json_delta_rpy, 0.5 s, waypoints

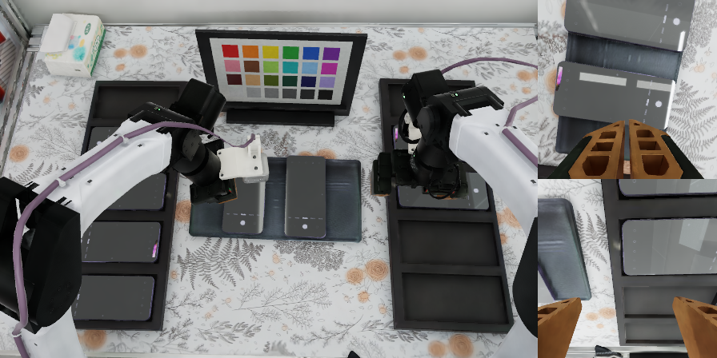R 333 -223 87, -2 2 -100, -4 -100 -2, 91. L 342 90 69, 3 -35 -93, -99 -15 3, 3. Camera -6 -3 863, 42 3 -91, 2 -100 -2

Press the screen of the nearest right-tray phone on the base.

{"right": {"position": {"x": -6.5, "y": -3.4, "z": 9.0}, "rotation": {"roll": 0.5, "pitch": -1.0, "yaw": 1.2}, "grip": 0.94}, "left": {"position": {"x": 16.9, "y": -21.4, "z": -12.2}, "rotation": {"roll": -3.0, "pitch": -1.4, "yaw": 0.2}, "grip": 0.02}}
